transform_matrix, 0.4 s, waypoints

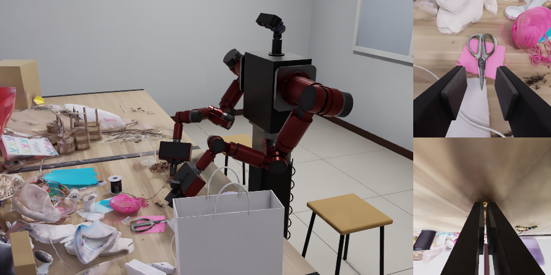R 474 -74 18, 28 49 -83, -87 49 -1, 3. L 586 306 85, 68 0 -73, 1 -100 0, 34. Camera 938 1681 857, -32 -88 -34, -94 34 0
right matrix: -0.405 -0.871 0.279 0.474 -0.723 0.491 0.486 -0.074 -0.560 -0.005 -0.829 0.018; gripper: 0.003
left matrix: 0.730 0.007 0.683 0.586 0.006 -1.000 0.005 0.306 0.683 0.001 -0.730 0.085; gripper: 0.034

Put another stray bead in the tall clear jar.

right matrix: -0.385 -0.870 0.306 0.474 -0.687 0.492 0.535 -0.075 -0.616 -0.004 -0.787 0.034; gripper: 0.000
left matrix: 0.729 0.007 0.684 0.586 0.006 -1.000 0.004 0.307 0.684 0.001 -0.729 0.085
